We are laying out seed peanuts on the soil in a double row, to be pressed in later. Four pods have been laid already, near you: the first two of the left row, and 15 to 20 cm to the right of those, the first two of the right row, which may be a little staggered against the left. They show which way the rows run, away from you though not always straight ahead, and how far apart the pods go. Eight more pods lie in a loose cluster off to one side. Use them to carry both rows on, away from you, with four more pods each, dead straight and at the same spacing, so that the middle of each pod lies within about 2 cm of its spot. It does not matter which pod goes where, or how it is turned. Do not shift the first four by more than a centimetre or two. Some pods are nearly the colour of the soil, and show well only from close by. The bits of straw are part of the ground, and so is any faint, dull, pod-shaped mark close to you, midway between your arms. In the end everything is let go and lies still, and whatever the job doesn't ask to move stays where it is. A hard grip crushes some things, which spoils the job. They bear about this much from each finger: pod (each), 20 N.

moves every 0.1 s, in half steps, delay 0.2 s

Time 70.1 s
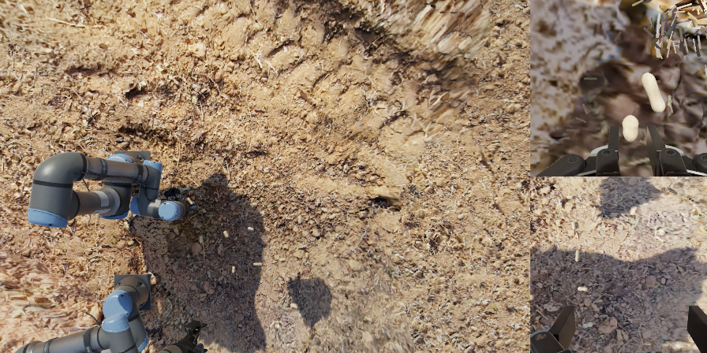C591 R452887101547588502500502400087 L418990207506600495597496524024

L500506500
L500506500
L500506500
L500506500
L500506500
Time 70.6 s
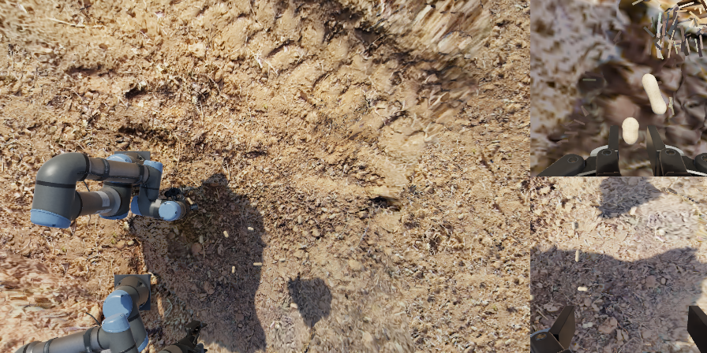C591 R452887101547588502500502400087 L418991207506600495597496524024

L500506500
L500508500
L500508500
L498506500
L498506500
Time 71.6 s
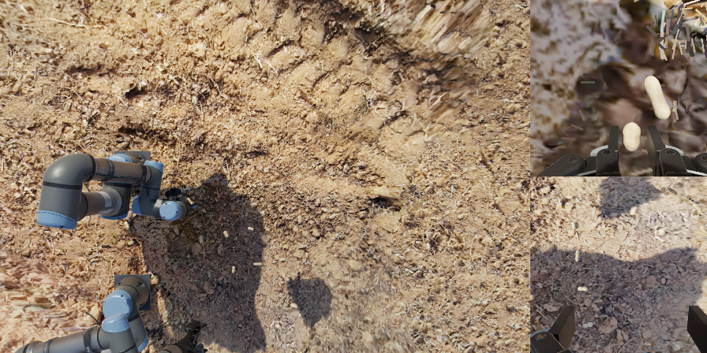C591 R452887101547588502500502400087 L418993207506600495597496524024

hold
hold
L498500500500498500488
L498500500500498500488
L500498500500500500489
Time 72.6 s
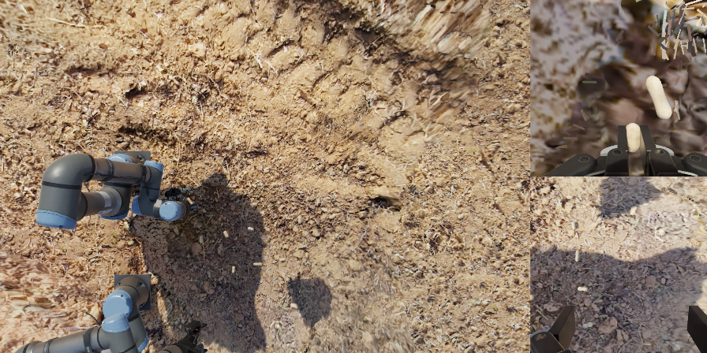C591 R452887101547588502500502400087 L418991207505600495597496524012

L534436490
L514472496
hold
hold
hold
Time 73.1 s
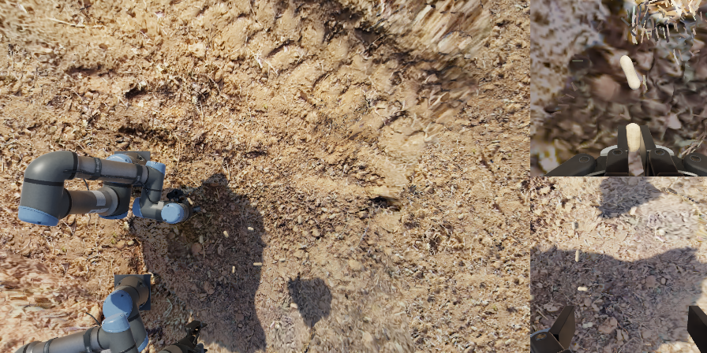C591 R452887101547588502500502400087 L423980205506600495597496524012

L506498500
L520492496
L544484490500498500500
L570474482498496498500
L592468476498496496500
L614462470496496496500
L632460466496494496500
L650458462494494496500
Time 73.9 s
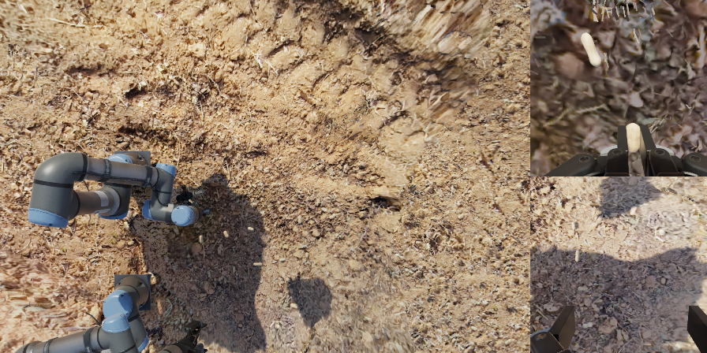C591 R452887101547588502500502400087 L439974201508600494596494526012

L664462458494492494500
L678466451494494494500
L686472449494492494500
L692478445494492494500
L694488445492492494500
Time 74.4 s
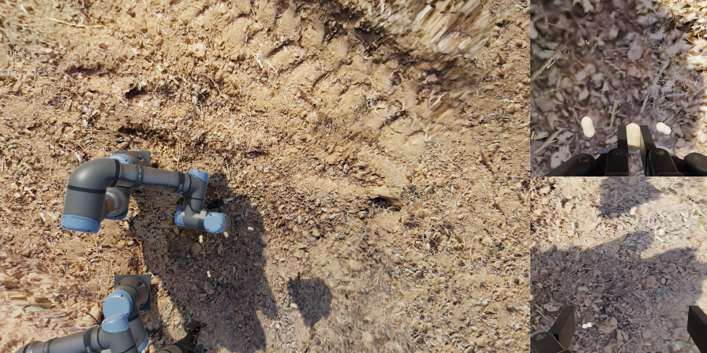C591 R452887101547588502500502400087 L477965191513599490594491532012

L696498441492492494500
L694510441492492494500
L690518443492492494500
L680528443492492494500
L672536443492494494500
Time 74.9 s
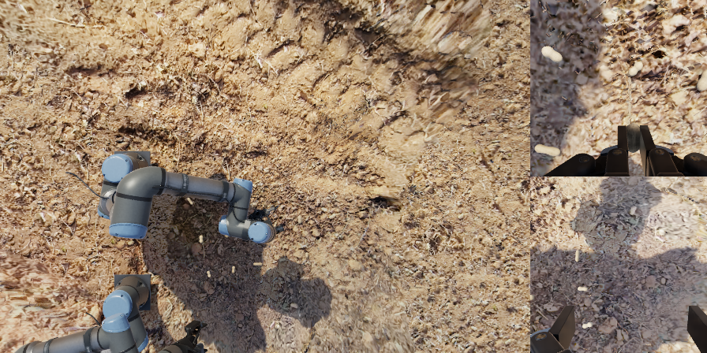C591 R452887101547588502500502400087 L522965179519597485591488539012

L660546446492492494500
L646552448490494496500
L630558452492492496500
L616560456492494496500
L602562460494494496500
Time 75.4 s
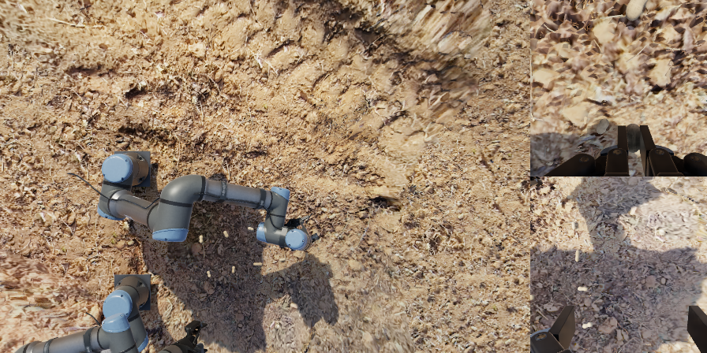C591 R452887101547588502500502400087 L558974167524595480589487545012

L586560464492496496500
L572556468494496496500
L558552472494496498500
L548544478496496498500
L534538482
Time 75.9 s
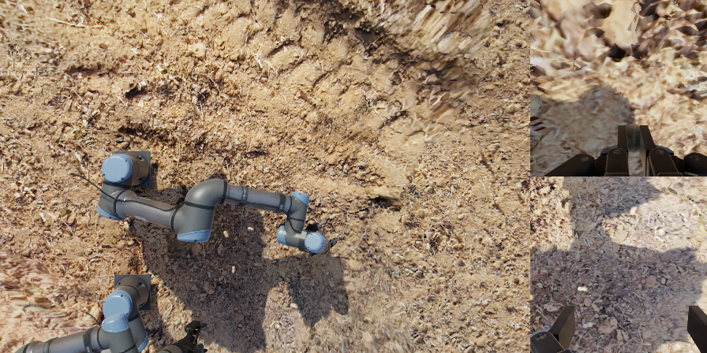C591 R452887101547588502500502400087 L578987159529593476586486549012

L524530486498498498500
L514520490
L504512496
L500504498
L498504498
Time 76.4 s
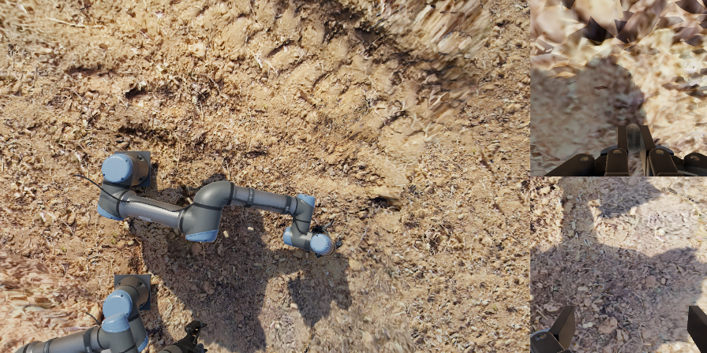C591 R452887101547588502500502400087 L583992156530592475585486550012

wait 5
L500502500
L500504500
L500506500
L500508500
L500508500
L500506500
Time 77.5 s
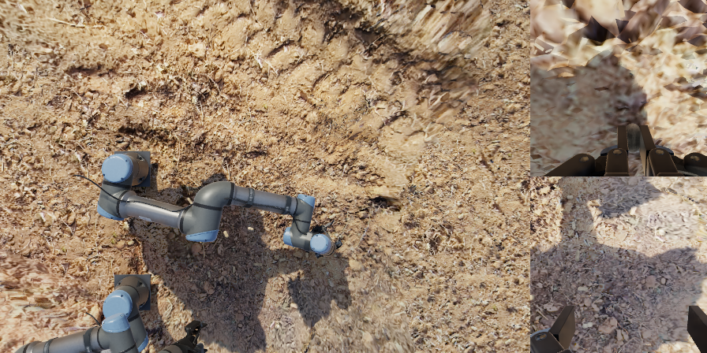C591 R452887101547588502500502400087 L583993156530592475585486550012

L500506500
L500506500
L500506500
L500506500
L500506500
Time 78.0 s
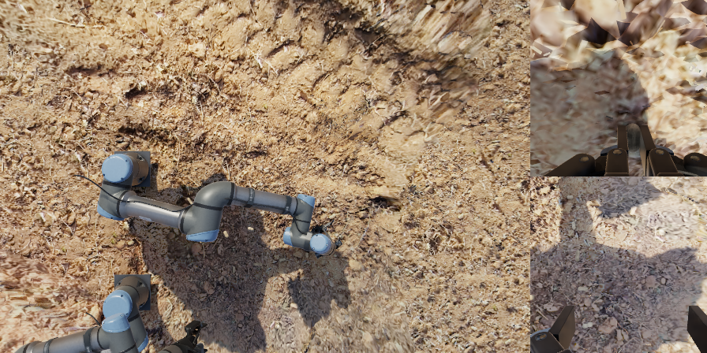C591 R452887101547588502500502400087 L583995156530592475585486550012

L500506500
hold
hold
hold
hold
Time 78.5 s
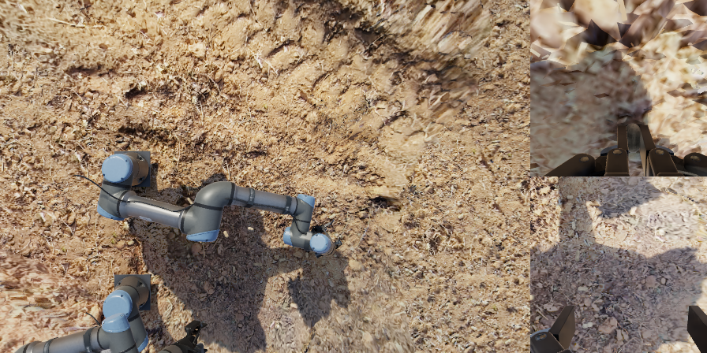C591 R452887101547588502500502400087 L583995156530592475585486550012

L500500500498500500510
L500500500498500500510
L494484506500500500509
L490466514
L480432506
L474410494
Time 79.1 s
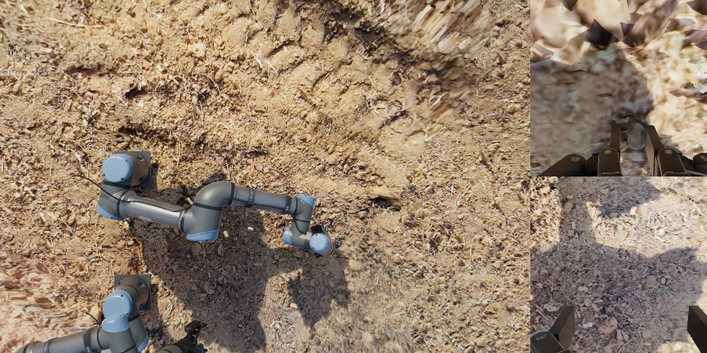C591 R452887101547588502500502400087 L582994156530592475585486550022

L480432490
L490470492
hold
hold
hold
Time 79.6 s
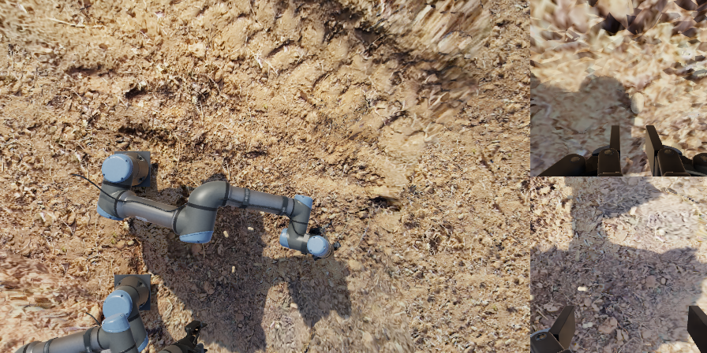C591 R452887101547588502500502400087 L579982156530592475585486550022

hold
L496500502
L492496508
L484488518500500502500
L480476528502498502500
L470472538
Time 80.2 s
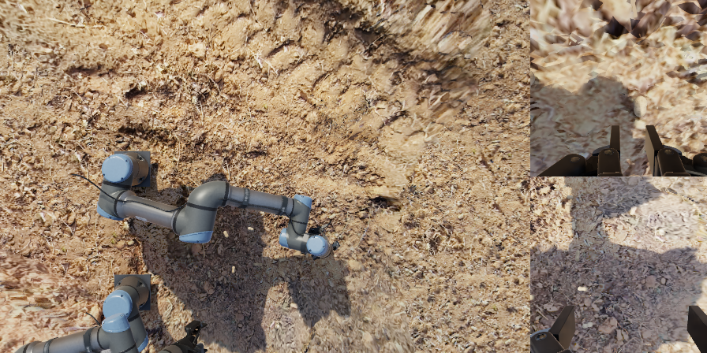C591 R452887101547588502500502400087 L577983157529592475585487550022

L458472546504498504500
L446468554
L434466560504498504500
L420464566504496504500
L408464572506496506500
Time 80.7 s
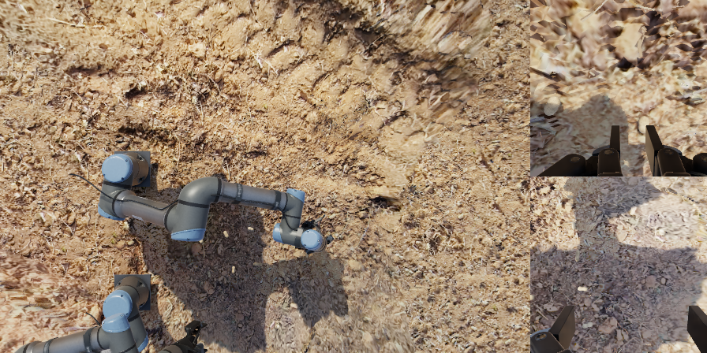C591 R452887101547588502500502400087 L567977167526594477585488551022

L394466576504496506500
L382470578504498506500
L368476576504496506500
L354480576506498506500
L340486576506496506500
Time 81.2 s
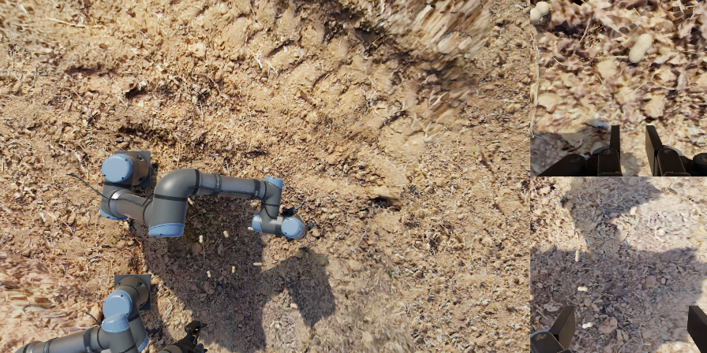C591 R452887101547588502500502400087 L542971183522596482584491553022

L332492575506498508500
L324502571504496508500
L318508567504496508500
L312514561504496506500
L312520555504498506500
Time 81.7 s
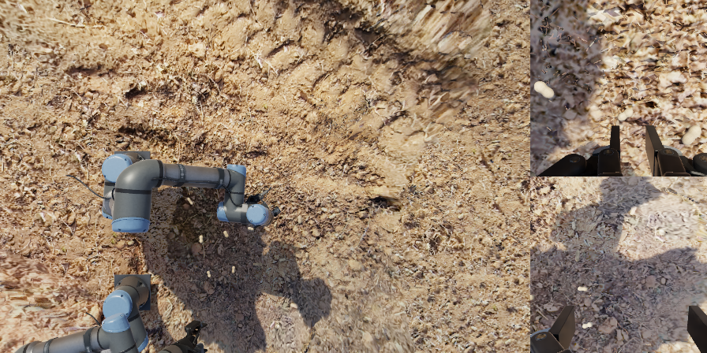C591 R452887101547588502500502400087 L502971200516598486583495555022

L314528549504498506500
L320534545504498508500
L326538539504498508500
L336540532502498506500
L346540526502498504500
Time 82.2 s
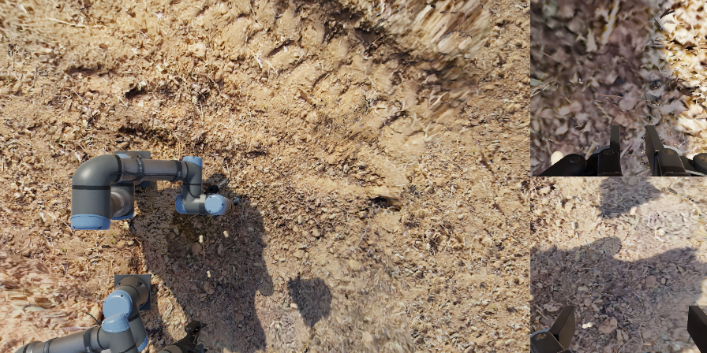C591 R452887101547588502500502400087 L460978210509599490582498557022

L362540522502498504500
L378538516502498504500
L398534512502498504500
L418528510
L440520508
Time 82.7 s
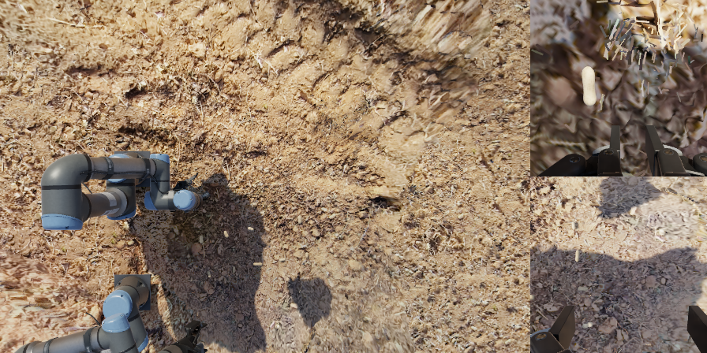C591 R452887101547588502500502400087 L429987215506599491582501558022

L464512504
L486504502
hold
hold
hold
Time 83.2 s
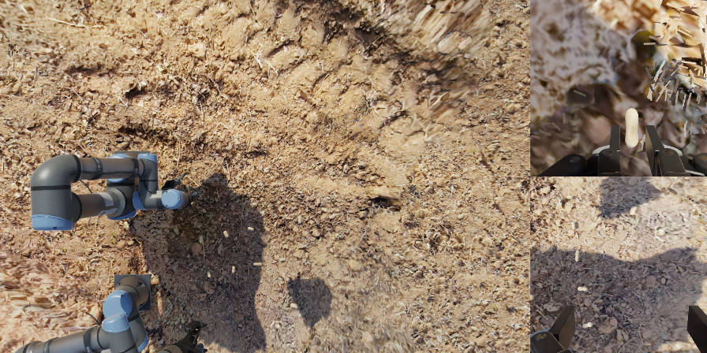C591 R452887101547588502500502400087 L421990216505600492581501558022

hold
L500502500
L500504500
L500506500500500502500
L500506500
L500506498
L500506498
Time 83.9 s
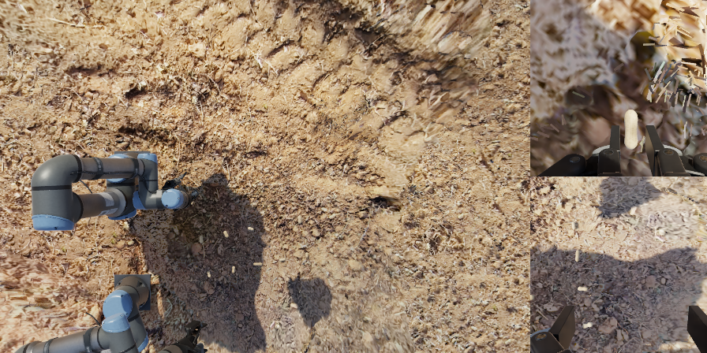C591 R452887101547588502500502400087 L421991216505600492581501558022

L500506498
L500506500
L500506500
L500506500
L500506498
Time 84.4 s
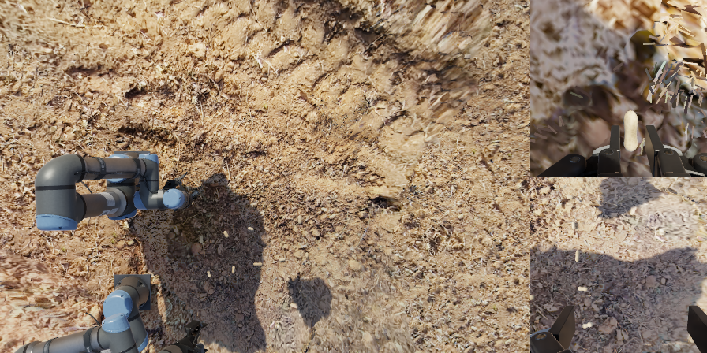C591 R452887101547588502500502400087 L421992216505600492581501558022

L500506498
L498506498
L498506500
L498506500
L500506500
